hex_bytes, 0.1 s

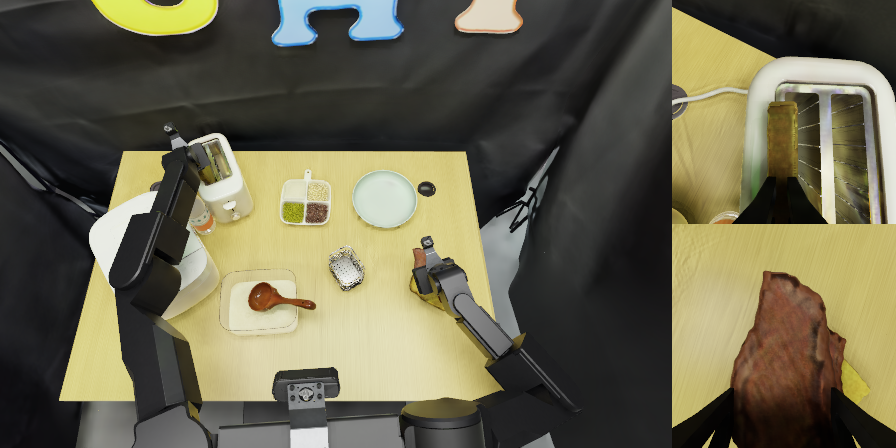R 256 1045 340, -5 91 40, 95 -9 31, 59. L -398 960 646, -11 82 56, 90 -16 40, 6. Camera 1149, 0 91 42, 100 0 0

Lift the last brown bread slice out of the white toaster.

7967EB8698138127EB6FA800800800800800800F0D
